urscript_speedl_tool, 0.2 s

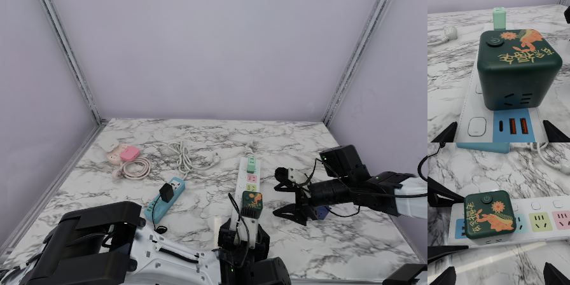R 188 476 313, -75 63 23, 29 -1 96, 78. L 96 547 277, 20 32 93, 98 0 -21, 78. Camera 575, 1 65 76, 100 -2 0

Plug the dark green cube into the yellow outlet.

speedl(in_tool([-0.021, -0.014, 0.018, 0.03, 0.05, 0.05]), a=5) # right
rq_move(38) # right
speedl(in_tool([0.003, 0.002, -0.001, 0.00, 0.00, 0.00]), a=5) # left
rq_move(149) # left
